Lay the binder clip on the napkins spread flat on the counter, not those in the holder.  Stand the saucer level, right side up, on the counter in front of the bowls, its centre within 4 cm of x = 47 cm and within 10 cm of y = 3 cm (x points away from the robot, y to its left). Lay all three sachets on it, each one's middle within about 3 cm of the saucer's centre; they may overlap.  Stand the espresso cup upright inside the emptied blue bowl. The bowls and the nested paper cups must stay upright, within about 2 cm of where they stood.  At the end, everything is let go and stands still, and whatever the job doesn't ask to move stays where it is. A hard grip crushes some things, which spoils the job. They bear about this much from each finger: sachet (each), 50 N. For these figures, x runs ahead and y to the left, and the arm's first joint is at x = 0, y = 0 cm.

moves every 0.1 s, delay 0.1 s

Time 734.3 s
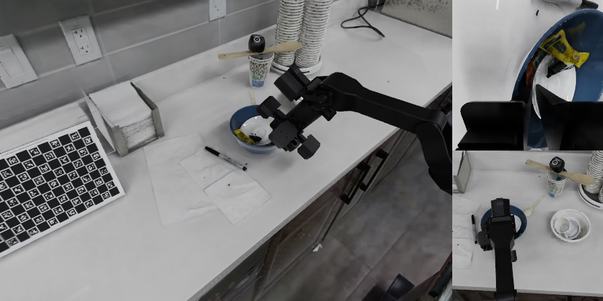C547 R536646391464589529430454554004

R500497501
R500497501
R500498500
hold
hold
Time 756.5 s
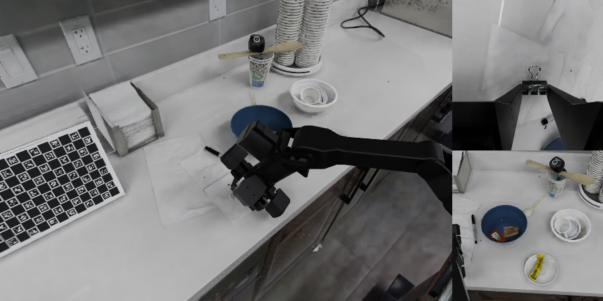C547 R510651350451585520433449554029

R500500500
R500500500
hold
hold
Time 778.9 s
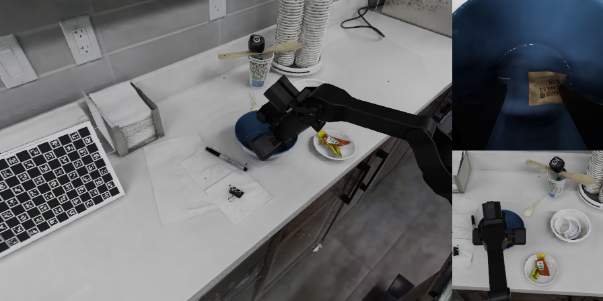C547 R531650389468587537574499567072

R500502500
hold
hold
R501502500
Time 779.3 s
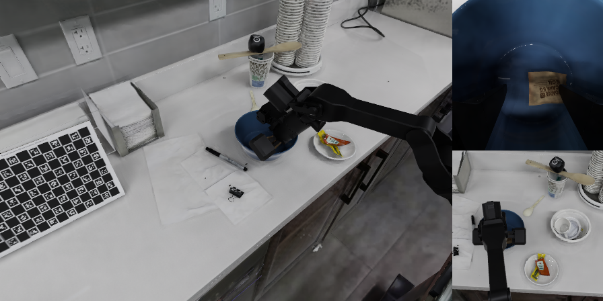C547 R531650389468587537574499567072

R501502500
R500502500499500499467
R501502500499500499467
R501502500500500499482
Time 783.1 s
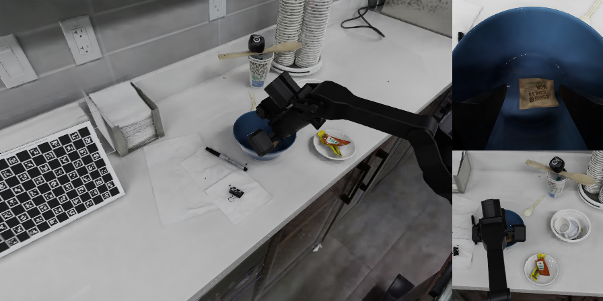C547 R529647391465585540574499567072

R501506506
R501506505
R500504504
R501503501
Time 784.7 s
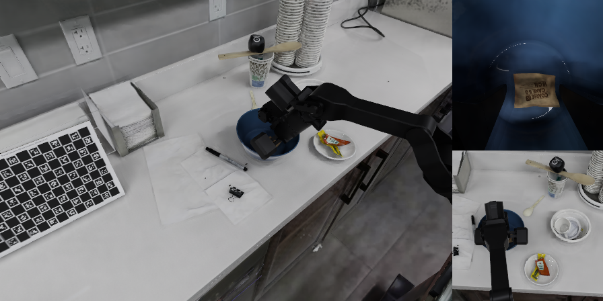C547 R532651391468588536574499567072

R502504498
R501503499
R501503500
R501502500
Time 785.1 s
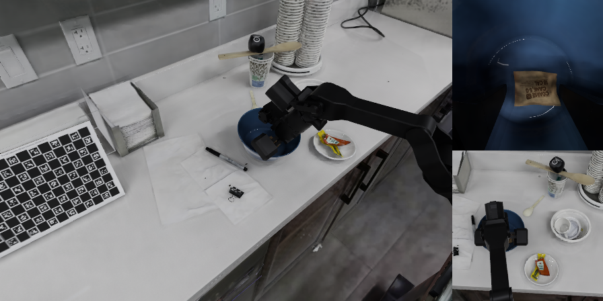C547 R533651390469588535574499567072

R501502500
hold
R501502500
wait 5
R500502500499500500494
R500500500499500500494
R499501499500500500488
R500501500500500500488
R500501500500500500488
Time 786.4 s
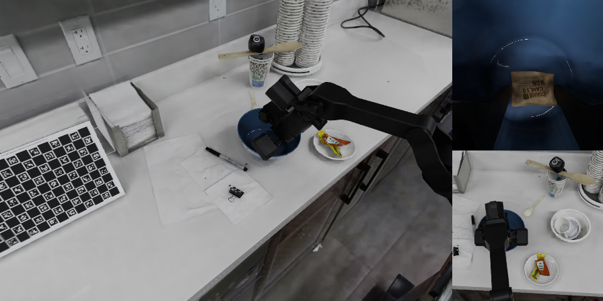C547 R533651390469588535574499567058

R500501500500500500488
R500500500500500500488
R500501500500500500488
R500500500500500500488
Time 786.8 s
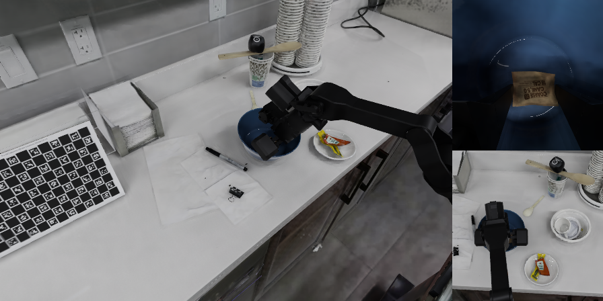C547 R533651390469588535574499567053

R500500500500500500494
R500501500500500500494
R500500500500500500494
R500501500500500500504
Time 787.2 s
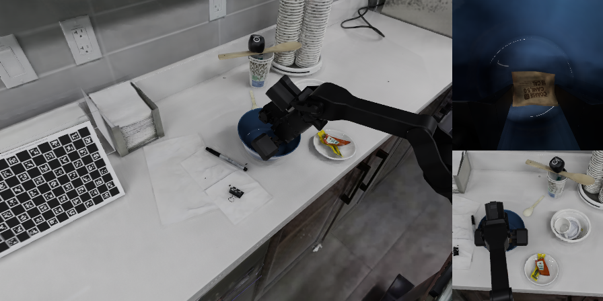C547 R533651390469588535574499567053

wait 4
R499499502
R499496504501500501500
R495495507503500503500
R494496510504500504500
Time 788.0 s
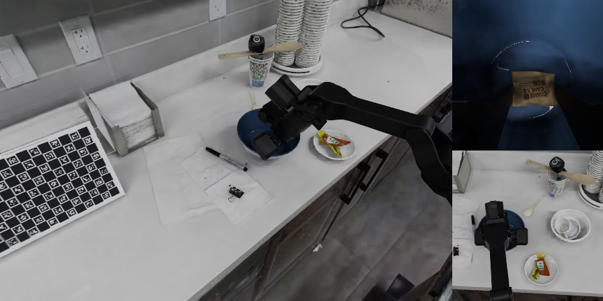C547 R532651390468588536574500567053

R493495511505500504500
R494496512505500504500
R493496511505500504500
R493495511505500504500
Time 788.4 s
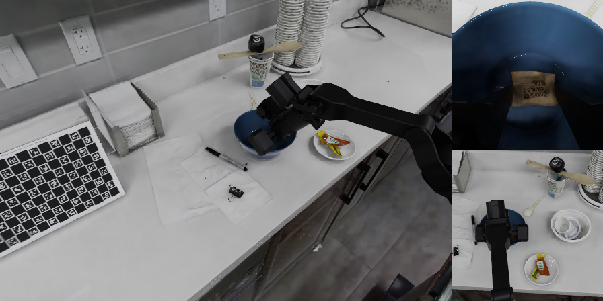C547 R529649395463583541574500567053

R494495511504500503500
R493495510504500504500
R495487508505501505500
R496481506506501505500
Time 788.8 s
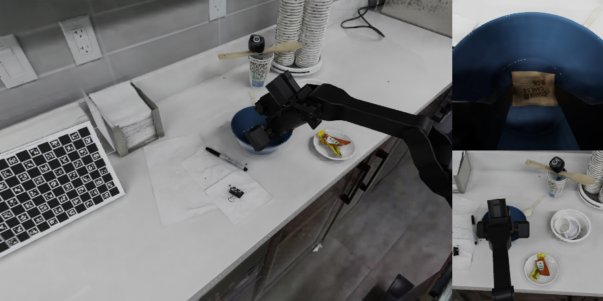C547 R527648398459579545574500567053

R499471503507500506500
R499463501508500507500
R500462501508500507500
R500463500508500507500
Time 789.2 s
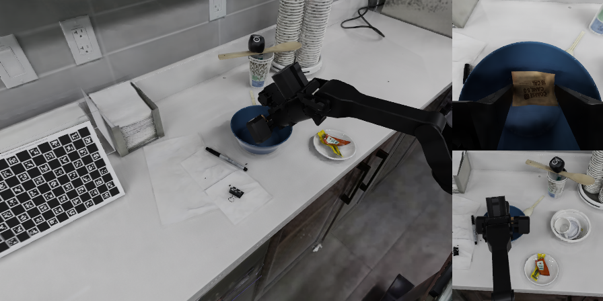C547 R526638400453571552574500567053

R500477500505500504500
R500490500
R500496501
R500497501
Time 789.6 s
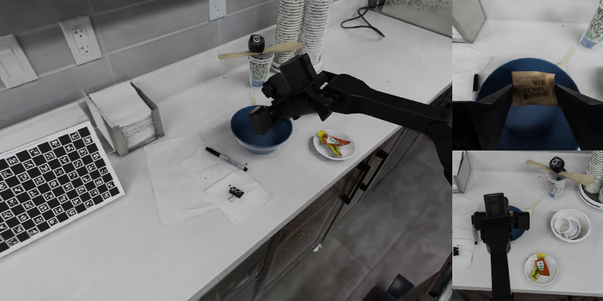C547 R526631400450566556574500567053

R499496500
R500497500
R500497501
hold
hold
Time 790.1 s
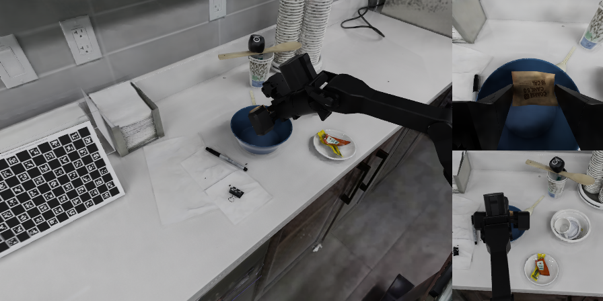C547 R526630400450566556574500567053

hold
hold
R516495496499500499500
R532489493497501498500
R549492490491504493500
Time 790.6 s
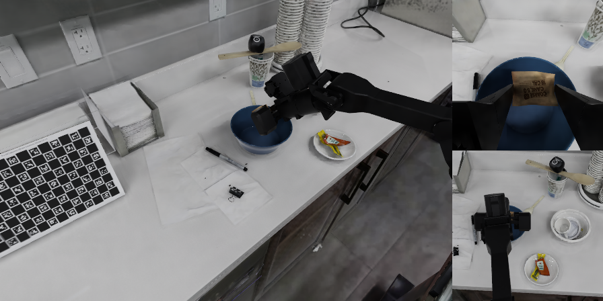C547 R529629399451567556575499567053

R556497488487505489500
R560500486485506487500
R561501487484506487500
R559505486484505489500
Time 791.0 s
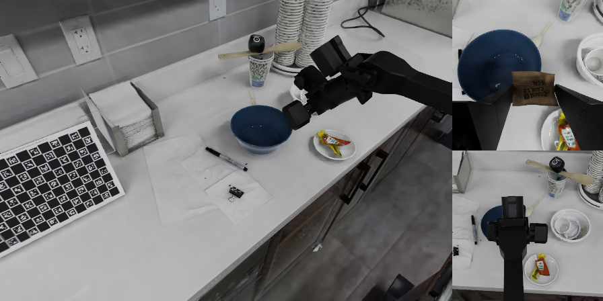C547 R552626395466582546579499561053

R556508487485505490500
R546520490489504493500
R537531491492502495500
R525537494496501497500
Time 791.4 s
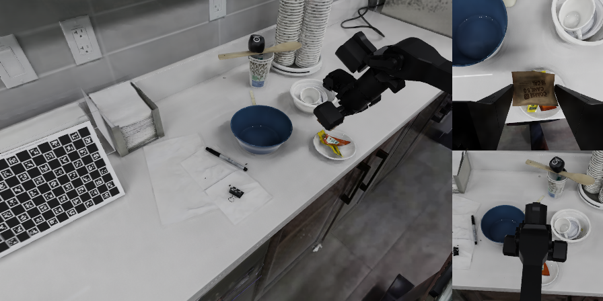C547 R573631391479592532583499556053

R518536496
R507529498
R503524499
R501512500
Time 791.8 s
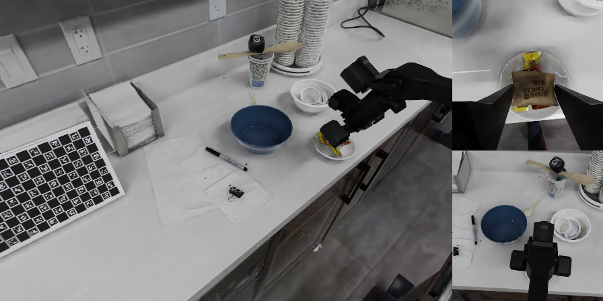C547 R579644389481594530583499556053

R500504500
hold
hold
hold
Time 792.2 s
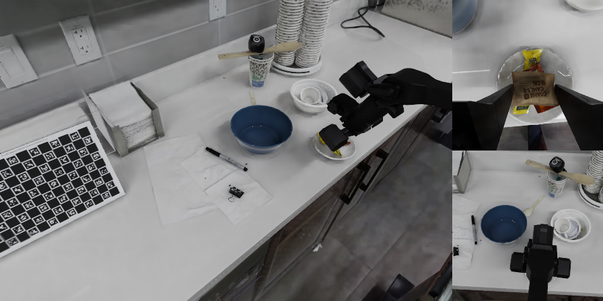C547 R579646389481593530583499556053

R500499500500500500515
R500500500499499500515
R500500499499500500509
hold
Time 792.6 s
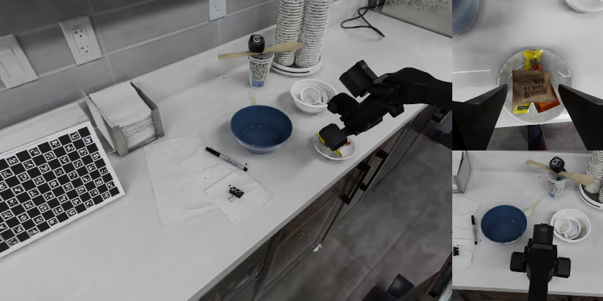C547 R579646389481593530583499556069

hold
hold
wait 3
R501488499
R502476497
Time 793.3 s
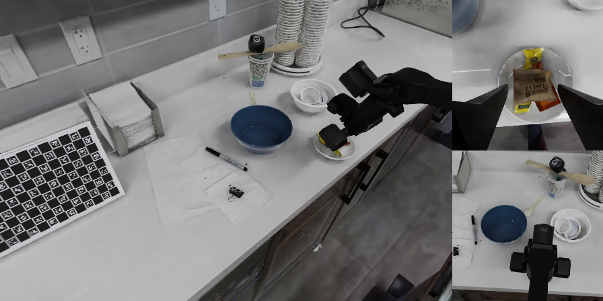C547 R579645389481594529583499556068

R503465495
R503460494
R503465495
R503470496
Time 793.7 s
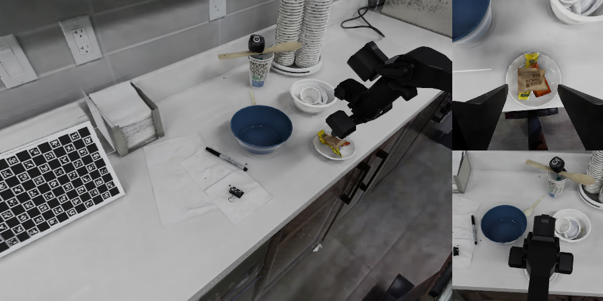C547 R580632388481594529583499556068

R502484498
R501495499
hold
hold
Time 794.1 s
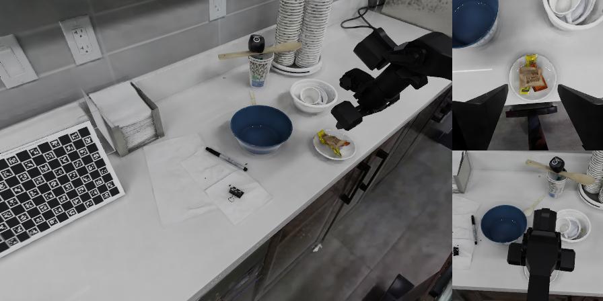C547 R581626387481594529583499556068

hold
hold
R497502520505502503460
R494503540509504506460
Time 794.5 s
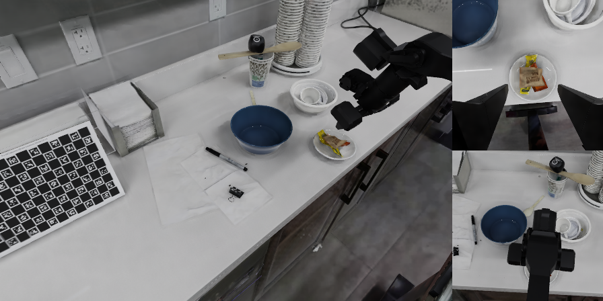C547 R580627388480593530583499556060

R493505555512505507475
R491504558513505507500
R491504560513506508508
R491504561513506507500
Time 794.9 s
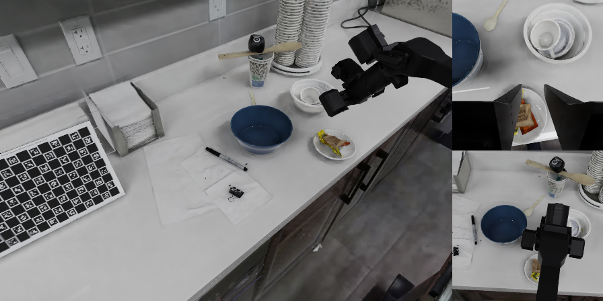C547 R577629409474585546587499550029

R492504555512505506500
R493503549512505506500
R496501528507503504500
R499500509
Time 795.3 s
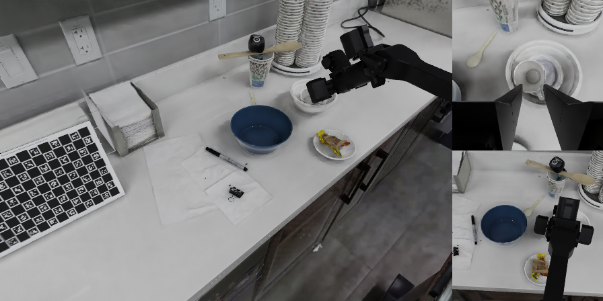C547 R573632429471574560590499544028

hold
hold
hold
hold
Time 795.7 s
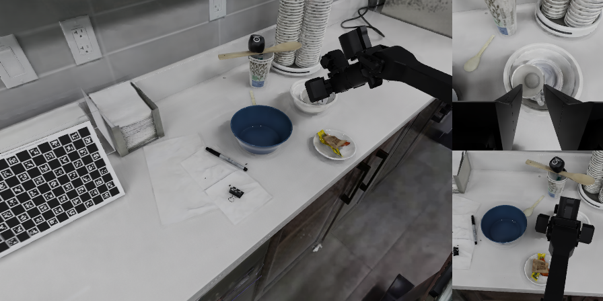C547 R573632430471574561590500544028

hold
R500500510509495502500
R498499520519491505500
R499505522519491505500
R498509518515493504500
R500510512508496502500
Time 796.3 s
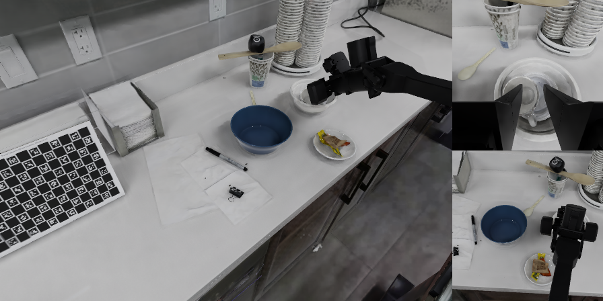C547 R573633437461558571586495551028

R500512508503499501500
R500513506
R500515506
R500508504
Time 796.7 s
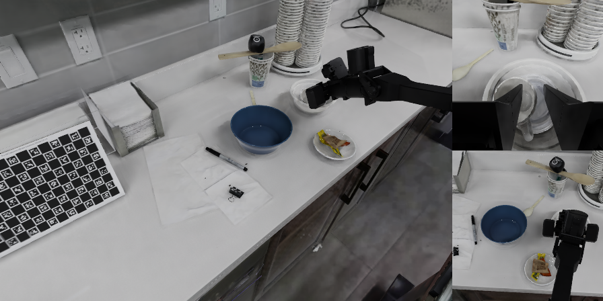C547 R573638440458554573585494553028

R500503501
hold
hold
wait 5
R500500500500500500471
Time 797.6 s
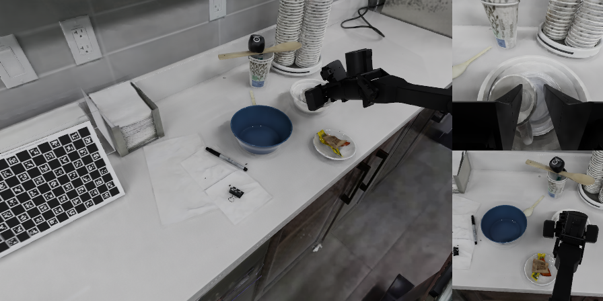C547 R573640441458554573585494553028

R500500500500499500471
R500498500500500500486
R500500500500500500492
R500499501500500500492
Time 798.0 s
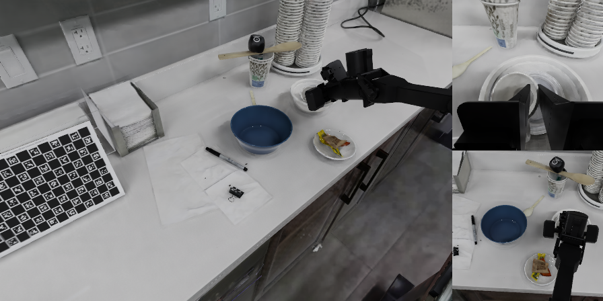C547 R573640441458554573585495553008

R501501500500500500492
hold
hold
hold
hold
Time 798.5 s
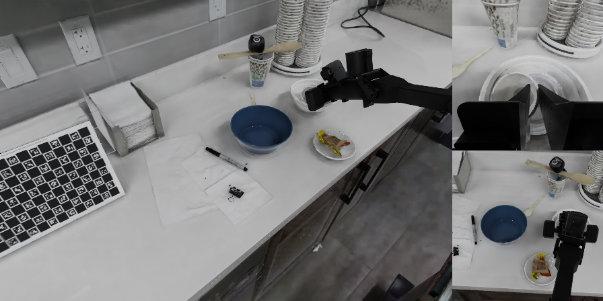C547 R573640441458554573585495553007

R499491500
R498482500
R496472495
R496466490
R494464482499499501492
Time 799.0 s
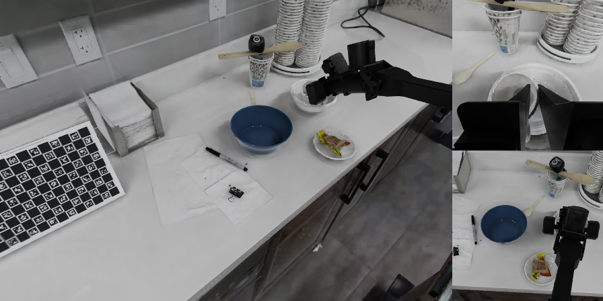C547 R572632440458554573584494553007

R490463476498498502492
R476475469494496504492
R463487466491495507492
R456497464488494508492
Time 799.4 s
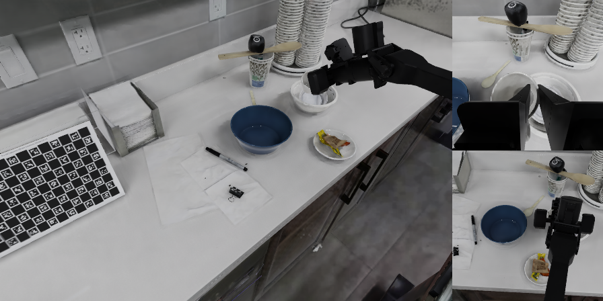C547 R565620430454556568583500556007

R454499464487494508493
R456501466488494506492
R458503467489495504492
R462505471492497502493
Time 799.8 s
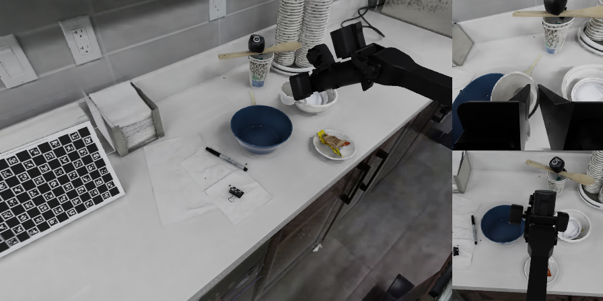C547 R547620416444562554578517561007

R466506475495498501493
R470509479
R474512482498500499493
R482518490497500497493
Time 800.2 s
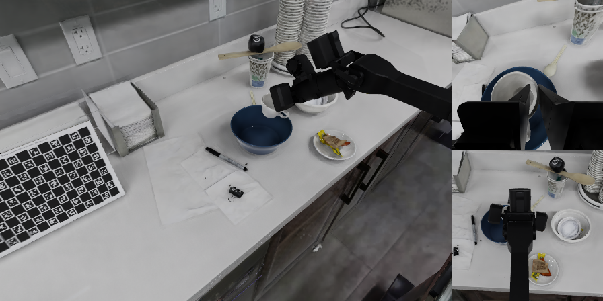C547 R534623405441565549576522562007

R489523496496500495493
R495526501496501494493
R497526502496500495493
R497526502496500495493
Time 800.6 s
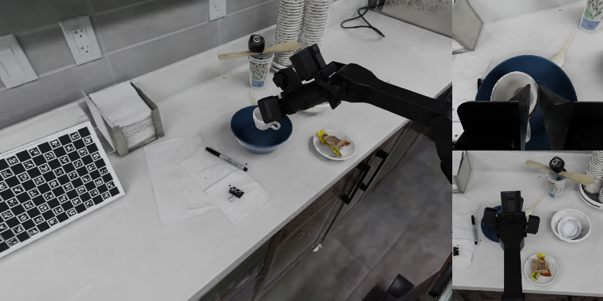C547 R530632403446571545578520560007

R498525503496500496493
R499515501497500497493
R500505500
hold
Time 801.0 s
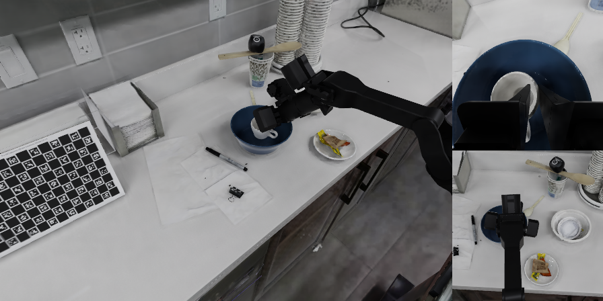C547 R530641404450576542579519559007

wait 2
R499501500
R499504500
R500503500
R501505500
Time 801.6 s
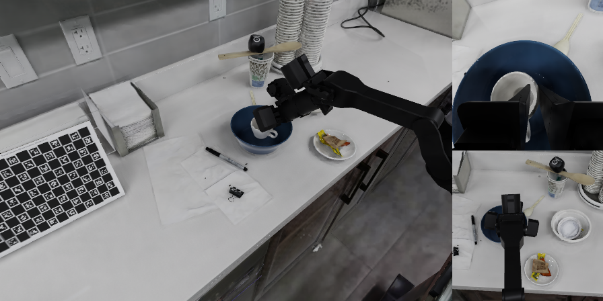C547 R530641404450576542578519559007

R500504500
R499503500
R500503501
R500504500
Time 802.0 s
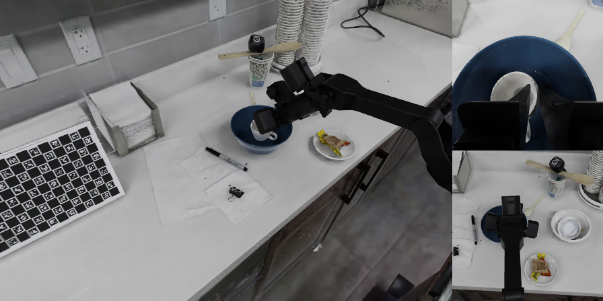C547 R530643404450576542578519559007

R500503500
R501504500
R500503500
R500504500
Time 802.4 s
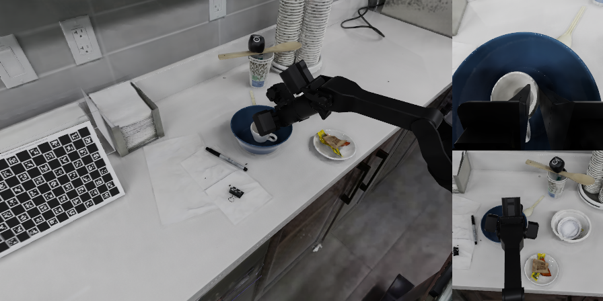C547 R530644404450576542578519559007

R500505500
R500500500
R500500500
hold
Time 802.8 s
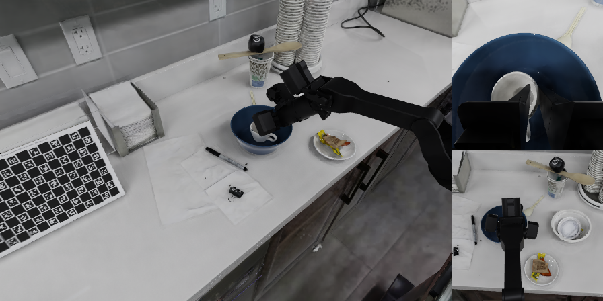C547 R530644404450576542578519559007

hold
hold
R500501500500500500514
R500500500500500500512
R500500500500500500512
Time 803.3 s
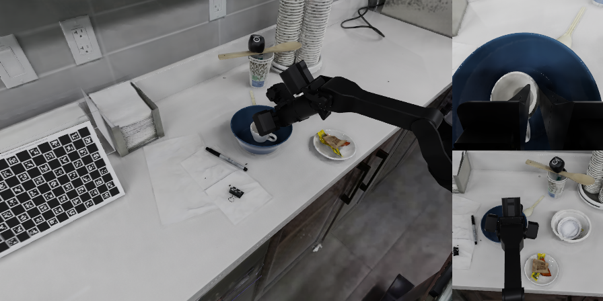C547 R530644404450576542578519559015

hold
R500491500502500502500
R500482500504500504500
R506470493503500504500
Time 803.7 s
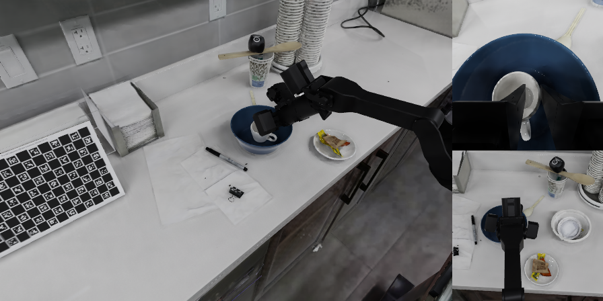C547 R530643404449574543578519559020

R511463486
R519460476499500499500
R523459469498500497500
R523464469498500497500
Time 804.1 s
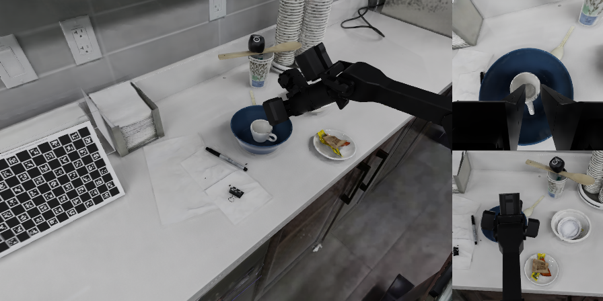C547 R535627397448573544578520560020

R520469474498500498500
R510483486
R504494496
hold
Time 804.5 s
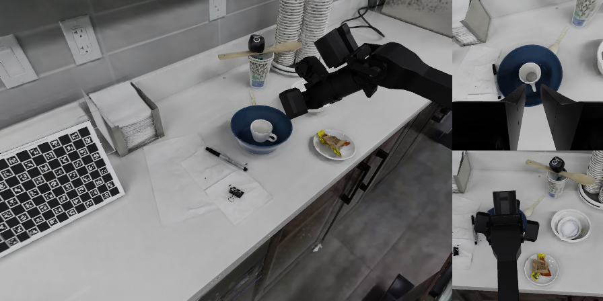C547 R541617389449575542578519560020

hold
hold
hold
hold
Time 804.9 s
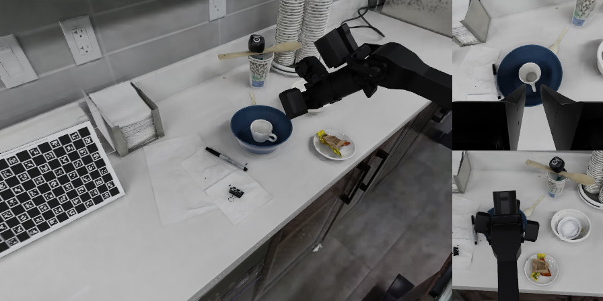C547 R541617389449575542578519560020

hold
hold
hold
hold
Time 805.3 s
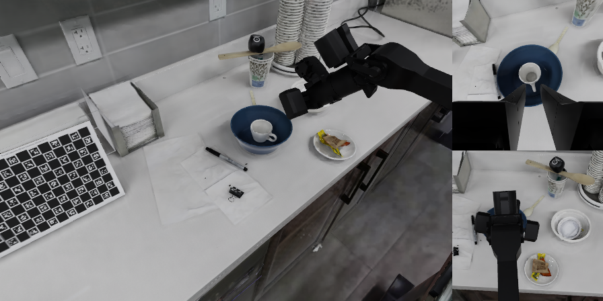C547 R541617389449575542578519560020

hold
hold
hold
hold
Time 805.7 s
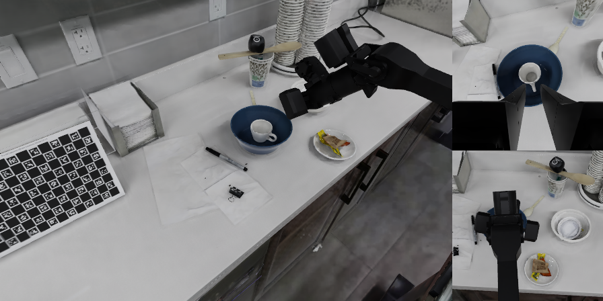C547 R541617389449575542578519560020

done
